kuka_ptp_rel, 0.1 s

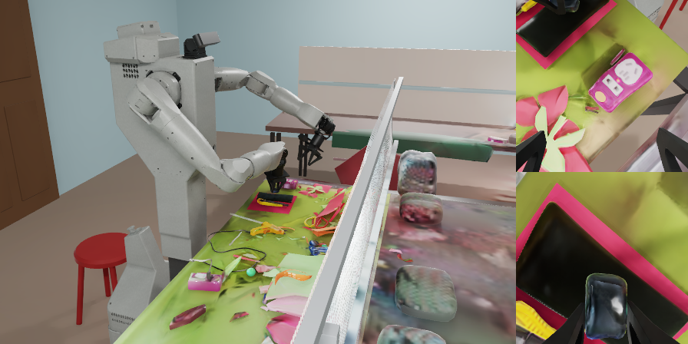R joints -47 0 87 81 27 -35 77, 344 291 47, -14 16 -98, 70 71 1, 32. L joints 64 76 -91 -79 26 -45 89, 431 497 139, -41 -46 -79, -75 66 0, 89. Camera 972 -1648 881, -33 88 -34, 94 35 0

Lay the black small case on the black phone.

R: PTP_REL {A1 0.23, A2 0.05, A3 0.07, A4 -0.25, A5 0.10, A6 0.12, A7 -0.23}
R: GRIP(15.2)
L: GRIP(89.6)
